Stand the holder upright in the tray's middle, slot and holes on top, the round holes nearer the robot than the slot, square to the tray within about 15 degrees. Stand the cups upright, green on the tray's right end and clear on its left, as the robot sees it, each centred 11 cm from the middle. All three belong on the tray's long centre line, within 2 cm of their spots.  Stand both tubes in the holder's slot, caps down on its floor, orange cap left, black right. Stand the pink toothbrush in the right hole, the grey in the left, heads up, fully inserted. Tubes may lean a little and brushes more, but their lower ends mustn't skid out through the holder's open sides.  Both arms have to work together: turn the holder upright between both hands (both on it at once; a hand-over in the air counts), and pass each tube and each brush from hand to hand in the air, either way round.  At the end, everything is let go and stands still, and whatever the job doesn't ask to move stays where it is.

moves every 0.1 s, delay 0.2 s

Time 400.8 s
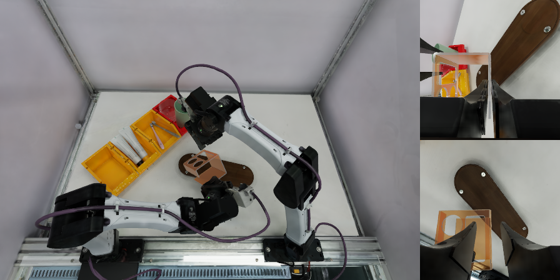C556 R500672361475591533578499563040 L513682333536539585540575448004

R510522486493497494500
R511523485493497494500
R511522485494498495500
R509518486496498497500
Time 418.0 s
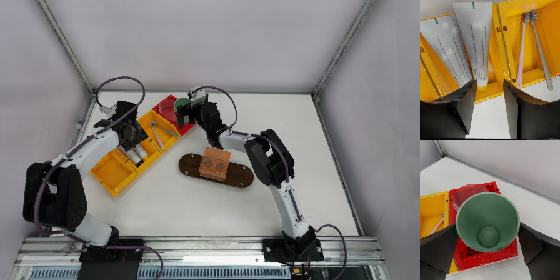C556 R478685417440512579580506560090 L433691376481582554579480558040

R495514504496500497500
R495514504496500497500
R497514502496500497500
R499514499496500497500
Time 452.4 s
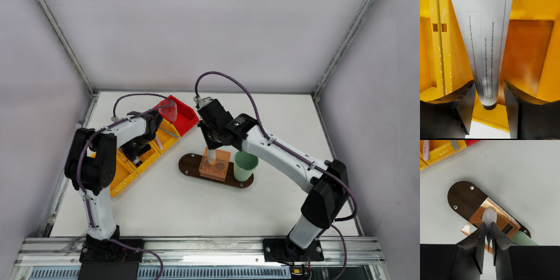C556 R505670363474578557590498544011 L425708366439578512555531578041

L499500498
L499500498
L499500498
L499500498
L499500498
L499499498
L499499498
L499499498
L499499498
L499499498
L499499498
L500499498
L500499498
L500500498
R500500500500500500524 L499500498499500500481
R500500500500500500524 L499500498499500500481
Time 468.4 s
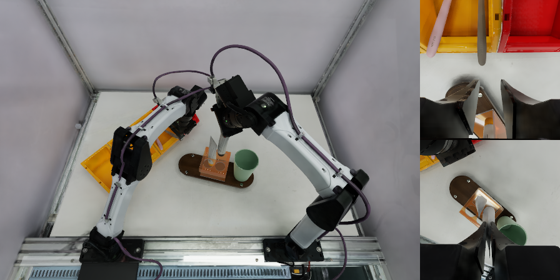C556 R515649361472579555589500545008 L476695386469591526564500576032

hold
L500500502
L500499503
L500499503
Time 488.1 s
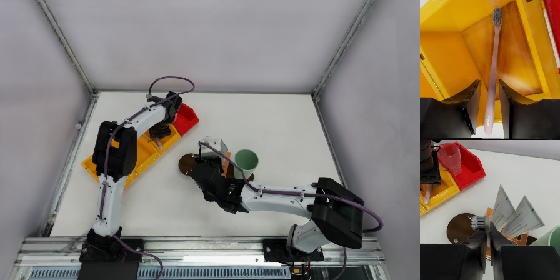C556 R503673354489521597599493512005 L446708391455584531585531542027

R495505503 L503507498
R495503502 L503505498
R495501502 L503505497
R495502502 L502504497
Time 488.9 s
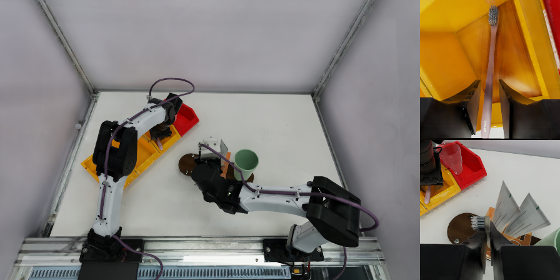C556 R502675354489521597599494513005 L447710392456584532586529542027

L500498498
L499497498
L499497498
L499497498
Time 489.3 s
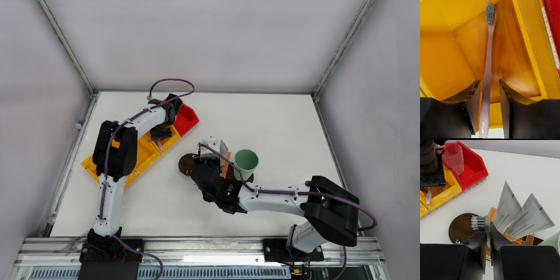C556 R502675355488521597599495513005 L447710391457585532586528542027

L499497498
L499497499
L499497499
L499497500
L499497500
L500498500
L500498500
L500498500
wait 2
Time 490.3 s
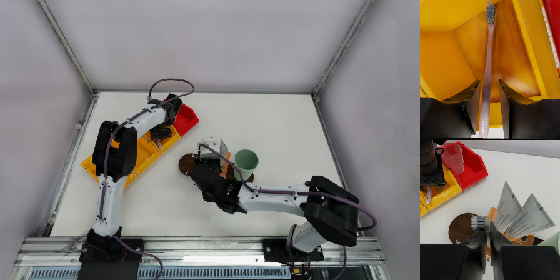C556 R502675355488521597599495513005 L447710391457585532586528542026

hold
hold
R500499500500501500522 L500499500500500500474
R500499500500501500522 L500500500500500500474
R500499500500501500519 L500500501501500500485
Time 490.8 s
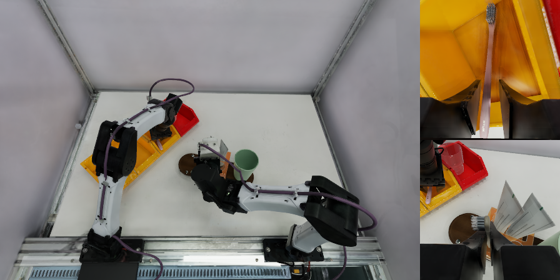C556 R502675355488521597599495513006 L447710391457585531586528542016

L500499503501499500492
L500499503501499500492
L500499503501499500492
L501499504
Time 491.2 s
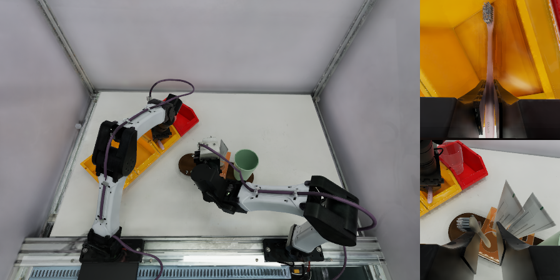C556 R502675355488521597599495513025 L447710390457585530586529541010

R500498500 L501499504
R500498500 L501499504
R501499492 L501488504
R502499484 L501478504
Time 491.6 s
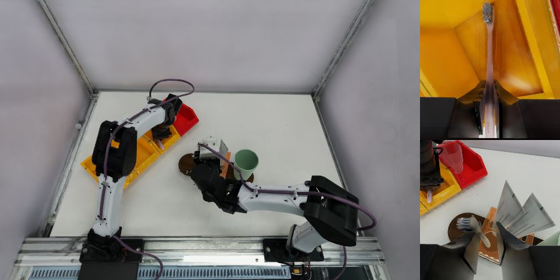C556 R502675355489521597599494513025 L447709391457585531586529541010

R501500475 L501466504502501500492
R498499467 L502459503502502500492
R500498472 L501465501502502501492
R503496474 L502459500505506501492
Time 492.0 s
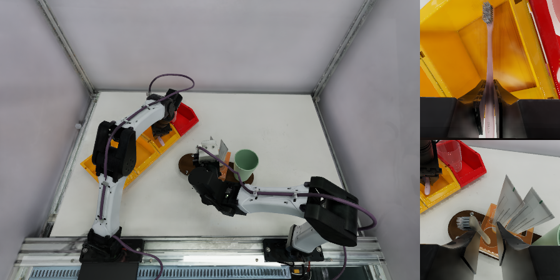C556 R500676349489521597599493513025 L448701392458585532587527542010

R505496477 L503456500508509501492
R504496475 L504453500510512501492
R501491471 L510458491513516501492
R501485469 L517468484516519501492
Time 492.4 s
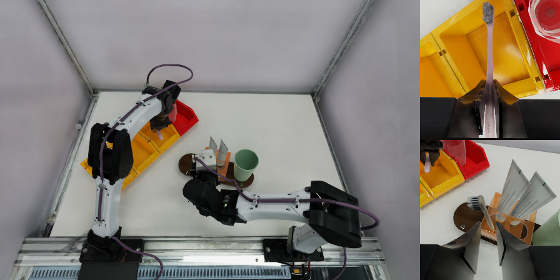C556 R500677343489521597599493513025 L448689393461583540589523539010

R502468477501501503540 L522480478516521501492
R505456486501501503540 L525482483518520500492
R509455494501502502532 L522485493518517499492
R509453497500501502506 L520486495518516499492
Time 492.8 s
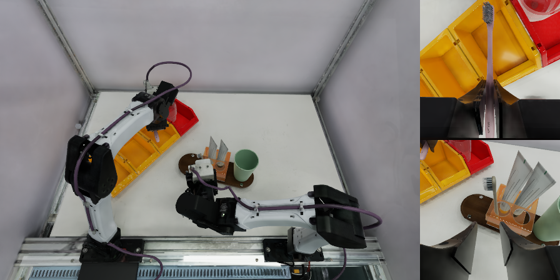C556 R498671336488521597599494514064 L451680384469577555595519526010

R508456497499499501500 L520487494518516499492
R507460498 L520488493516515499492
R505467501495493505500 L524483489519517499492
R501476505492488510500 L526480486521519498492
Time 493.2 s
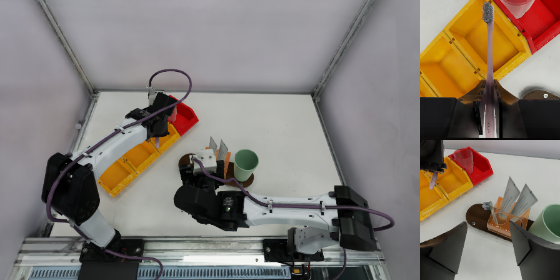C556 R498657336488520597599498513069 L455677378479569569598516514010

R497486508489482514500 L528481480522521498492
R493491509488479516500 L529477480523522498492
R487496506488476517476 L530474482524522497492
R482502504488474518476 L531476481524522497492
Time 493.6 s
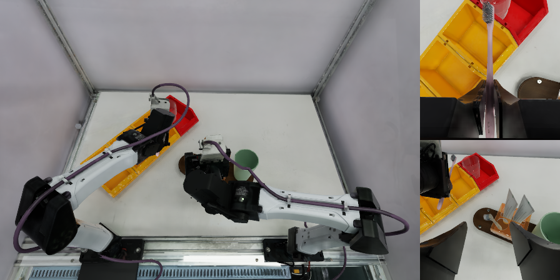C556 R499649340478525594597512520069 L460672370494556582599513499010

R479503502488473518483 L532477479523523497492
R478501501489472520500 L533477478523523497492
R477496499489472522500 L533475477523524497492
R477493498489472524500 L534475476523524497492
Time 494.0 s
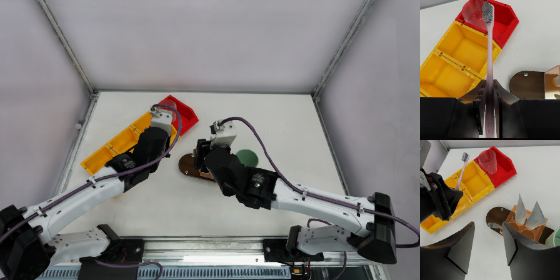C556 R497651345456532584589530534046 L467665360514536592597514480010

R476489497489472525500 L533476476522524497492
R476488495489472526500 L532477476521523497492
R476488494490471526500 L528482481518519498492
R476490494490471525500 L524485485514516498492
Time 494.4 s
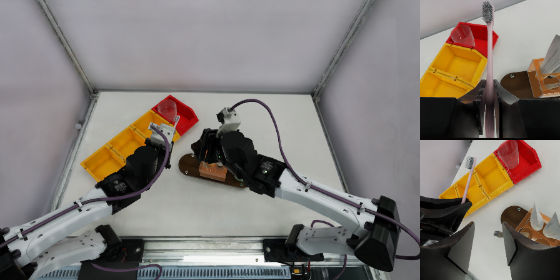C556 R495650349439532573576549542046 L473659353531521593592517466010

R473494496490472523500 L519491492510511499492
R471495496490473522500 L515495496507508499492
R468495495494477518500 L513499497504507499492
R468490495498482514500 L512502497503506499492
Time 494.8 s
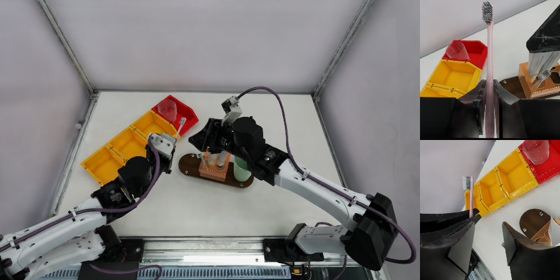C556 R491650353423526558557567547046 L476655350539511592589520460010

R471484495501487512500 L512503497502506500492
R475478497504490511500 L511503498502505500492
R480476496505492510500 L510502498502505500492
R481478495505492508500 L508501499502503499492
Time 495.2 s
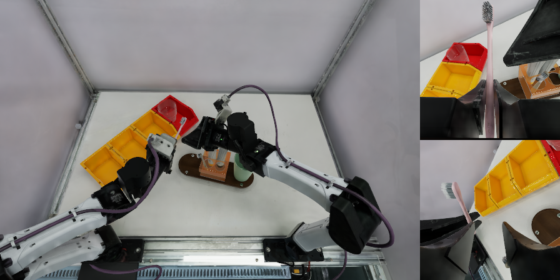C556 R484653356416525549549575546046 L477655350541510591588521458010

R482481494505493507500 L506501499
R480480495505493507500 L507499499500503499492
R480480494506493507500 L506502498499503500492
R480478493506493507500 L502504499
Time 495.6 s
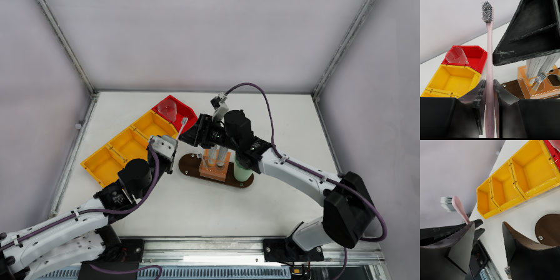C556 R483654357416525548548575545045 L478654350542507590588520458010

R481476492507493508500 L501504499
R483475491507493508500 L500504499
R485474490507493508500 L500504499
R486473489507493508500 L500504499
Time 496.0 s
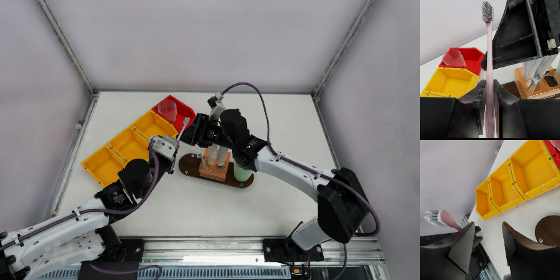C556 R481655359416526548549575544045 L478654350543506590588520457010

R486473489507493508500 L500504499
R486473489507493508500 L499504500
R486473489507493508500 L499504500
R486473490507493508500 L500504499
R487473490507493508500 L500504499
R488475491507494508500 L500504500
R490478491506494507500 L500505500
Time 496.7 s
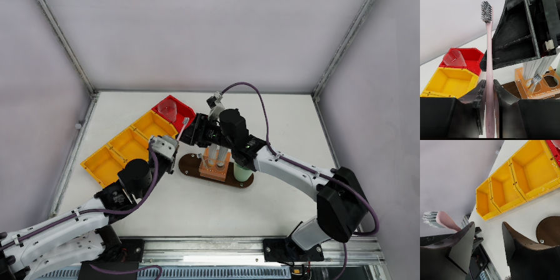C556 R480654358416525548548575546045 L478653350543506590588520457010

R492481492505495506500 L501505500
R492481492505495506500 L501505500
R497487494504496505500 L501505500
R502493496503498503500 L501505500
R509496496502499502500 L501505500
R516500495501500501500 L501505500
R523498490 L501505500
R529495486 L501504500
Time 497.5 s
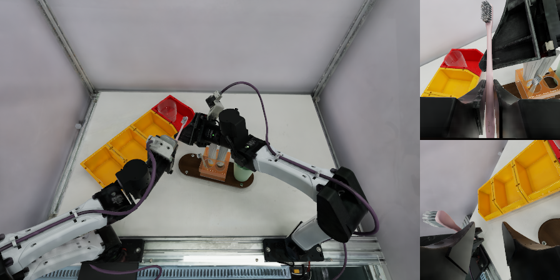C556 R480654358415524548547575546045 L478653350543505590588520457010

R527492487 L500502501
R522485486503498503500 L497501502
R516483484503496504500 L497500502
R512481482503495504500 L496502502
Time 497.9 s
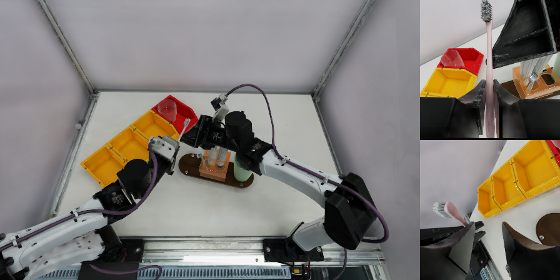C556 R484652355416523548547575547045 L479654349545507589587520454010

R508477480504494505500 L496502502
R506479482504494505500 L497503501
R506484486503495504500 L498501501
R509500497 L498492501502499497492
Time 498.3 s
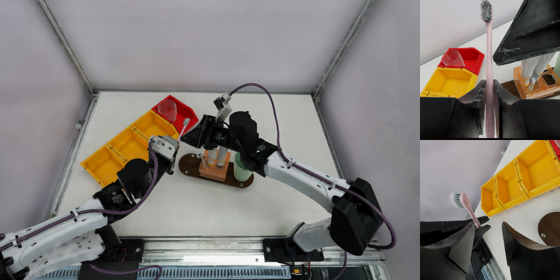C556 R484646351412517544541575552045 L479657350544511589586522455010

R511510504497502498500 L499484500505499494492
R511512505497504497500 L499485501505499494492
R512513507497504497500 L499487501504499495492
R511513506497504497500 L500492501503499497492
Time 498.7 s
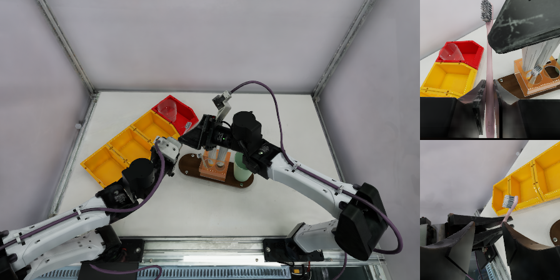C556 R484643348410513541536575555045 L479657350544512589586522454010

R510512505497504497500 L499497501
R508512503497503497500
R505511501497502497500
R503509501498502498500
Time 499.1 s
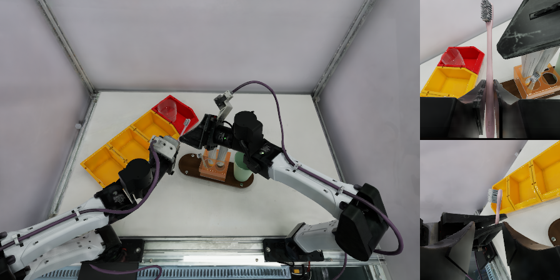C556 R485644349410514542537575554045 L479655350544508590587520456010

R502507501
R501504502
hold
R500498501
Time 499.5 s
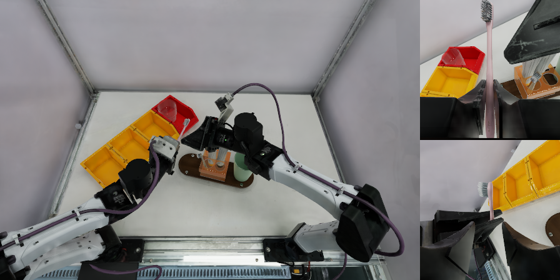C556 R486646349411517543539576552045 L479655350543508590587520456010

R500498501
R500498500
R499498500
R500498500
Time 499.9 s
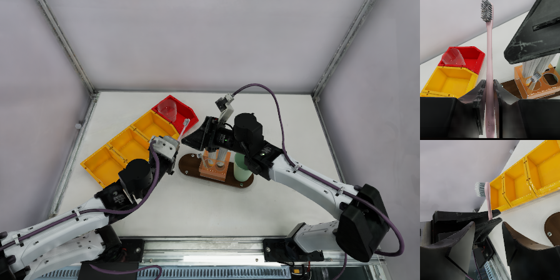C556 R486646350412517543540576552045 L479655350543508590587520456010

R499498500
R499498500
R499498500
R499498500
R500498500
R500498500
R495499503
R490500505
R484500508
R481501512
R482500511
R481498508
R482496506
R482495507
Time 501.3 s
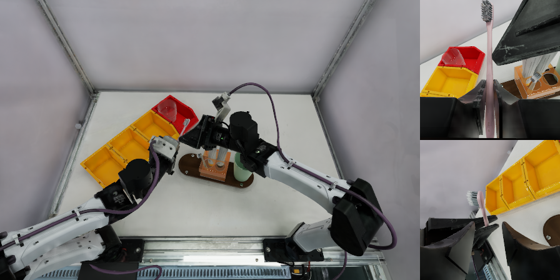C556 R484648352412519544541576550045 L479655350543508590587520456010

R483496506
R484497506
R483497506
R482497506
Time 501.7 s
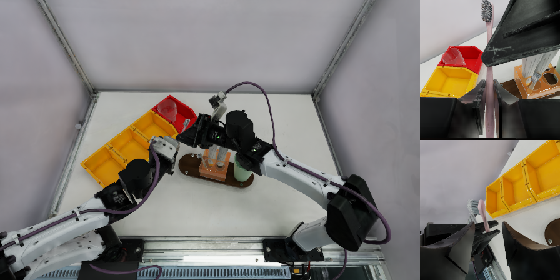C556 R481648354412518544541576551045 L479655350543508590587521456010

R484497505
R487497504
R490496502
R491496502
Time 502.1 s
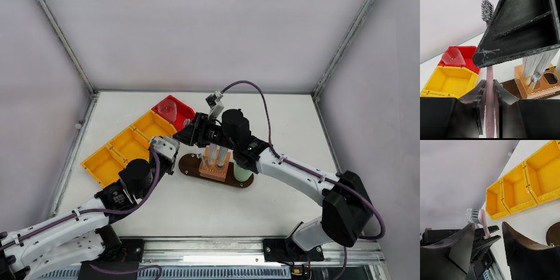C556 R479648355412518544541576551045 L479655350543508590587521456010

R491496502
R492497501
R495499501
R498500500
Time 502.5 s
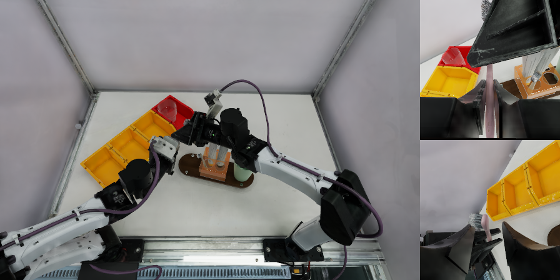C556 R477647355412517544540576552045 L479655350543508590587521456010

hold
hold
hold
R500500500500500500460
R500500500500500500460
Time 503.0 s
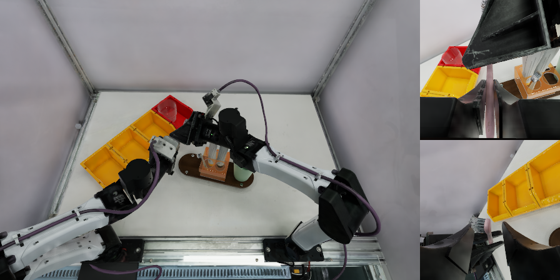C556 R476647355412516544540576552045 L479655350543508590587521456010

R500500500500500500467
R499499498500499500495
R499498498
R499498498
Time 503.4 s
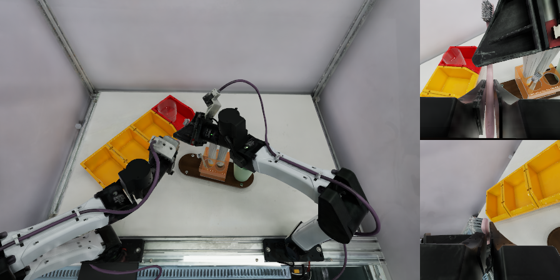C556 R477648356412517545541575552005 L478655350543508590588521456010

R499498498
R500498499
R499498499
R499499499 L501500500499500500524
R500498499 L501500500499500500524
R500498499 L500500500499500500521
R501503498 L500498500
R501505499 L500496500
R501505499 L501495500
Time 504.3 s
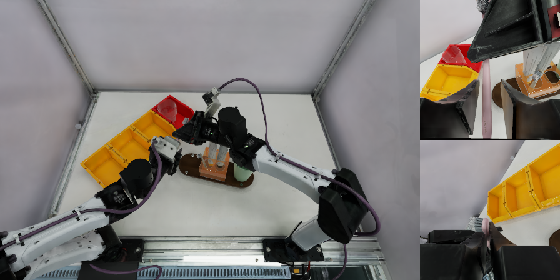C556 R476646356412516544540575552005 L478657350543510590587522456032

R501505499 L500495500
R501505499 L495494490
R501505499 L490493480
R501505499 L478494474499500499500
R501505499 L465500474496497501500
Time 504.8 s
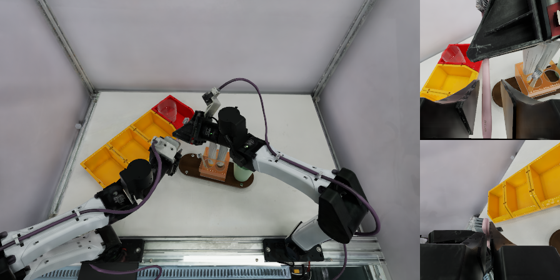C556 R476646356412516544540575552005 L478654346546508589586520454032

R501505499 L464511483493495504500
R503504498500502498496 L469522505489494507500
R504503496501503497496 L473527526486494509500
R505500495502505495496 L475527540484494510500
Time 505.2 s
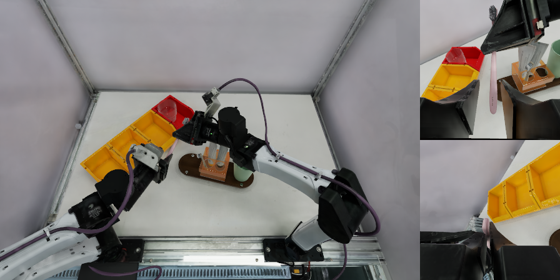C556 R476647355412516544540575552005 L470649340545505589587517454032

R506497497503505496496 L487513529488499505500
R510495496505509494496 L497504527490503502500
R514493495508511492496 L502503529491504500500
R516495493509514489496 L498501539491501501500
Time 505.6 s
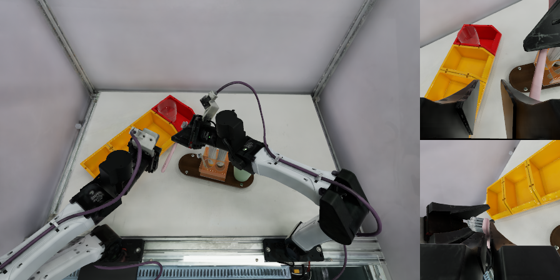C556 R475648353413519545543574552005 L462659352535526590589519459032

R515495496508512490496 L498499532494500500500
R516497498507513489496 L502504532494501501500
R518501500507515487496 L503504533494501501500
R519502497508516486496 L502499543495499501500
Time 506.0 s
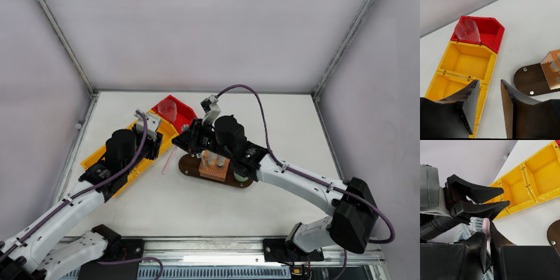C556 R477646349419522554552567552005 L461664363534538586589515458032

R517498498507513488496 L500498536496499501500
R519495500508514489496 L501502534495499502500
R520496501508515488496 L502503535495499502500
R520495498509516487496 L503503544494498503500
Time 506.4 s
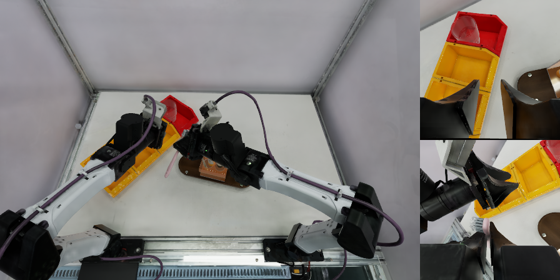C556 R479647346425526561562560551005 L461666373532544584590513459032

R518492499508514489496 L501505535495498503500
R520488500509515489496 L498508534494498503500
R521486502510516489496 L498507535494498503500
R521484499511517489496 L500506544493498503500
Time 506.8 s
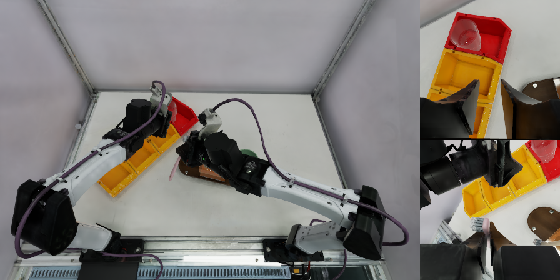C556 R481649342435531569573549547005 L464669386529551581591512459032

R519481501510514492496 L498507535494498503500
R521480502510515491496 L498510532493498503500
R522479502510516491496 L498511532492498504500
R522479498511517489496 L499511541491497504500
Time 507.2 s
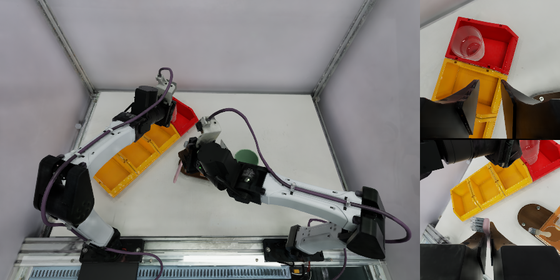C556 R483649340443531576580540544005 L464672396526557578591512460032

R519481499509514491496 L497511533493498503500
R524485500509516489496 L496518528491497504500
R529487501510518487496 L496521527491497504500
R529488499510518487496 L499517531492497503500
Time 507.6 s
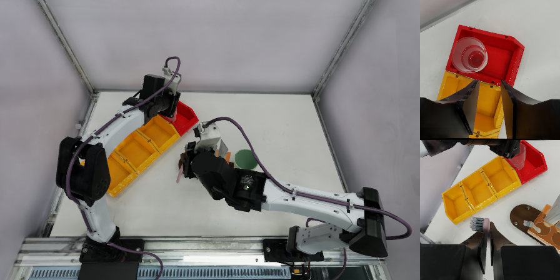C556 R485646336452529583586532539005 L466676407524563574592511461032

R539492501510518486496 L497519525493497503500
R551495504511520485496 L494519515493497503500
R556497506510519485496 L494513510495497502500
R562502508510518485496 L494506507497498501500
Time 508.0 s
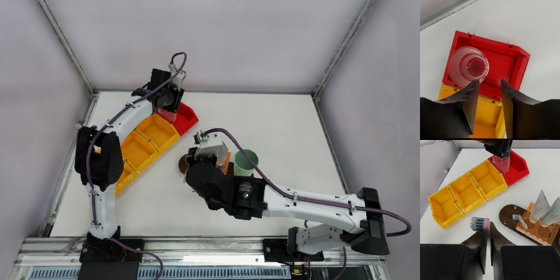C556 R492645334466526590594519530005 L468682416522569569591510461032

R563506511509517485496 L493502505
R562509514509516484496 L492500503
R548505513507513487496 L493499504
R535502522506511491496 L493498505
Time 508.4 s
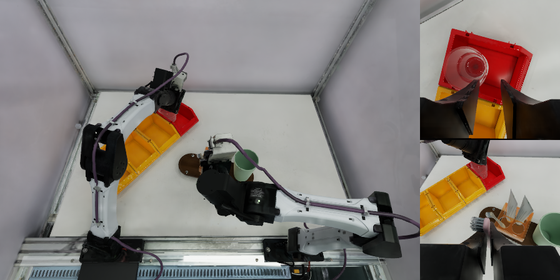C556 R505647335476523594597510522005 L468683416521571568591510461032

R524499528504509494496 L493498505
R520501531503507495496 L494499504
R515501526502504496496 L496501502
R509503520502502497496 L499502501
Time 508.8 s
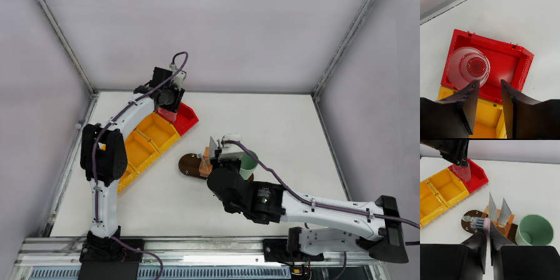C556 R512648341485520597599504514005 L467683417520570568592510462032

R506503515501501497496
R505502513501501497496
R505502513501501497496
R505504514500501496496
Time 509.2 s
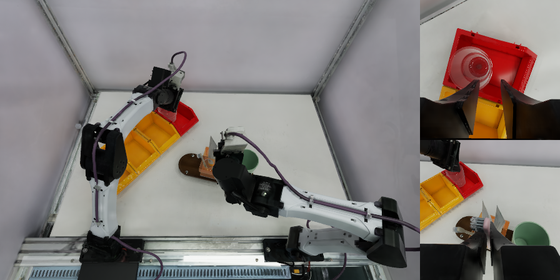C556 R513648346486519597599504514005 L466683417520571568592510462032

R505506514500501496496
R505507514500501496496
R504507511500501496496
R504507508500502495496
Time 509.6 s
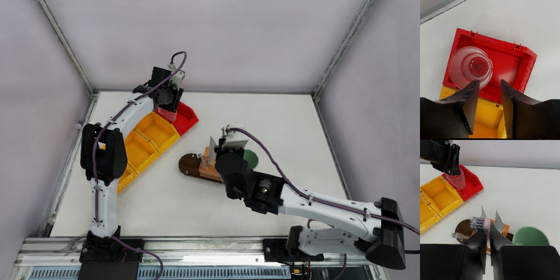C556 R514648349485519597599505514005 L466683418520571568592510462032

R504506506500502495496
R504505505499502496496
R505505505499502496496
R505505505499502496496
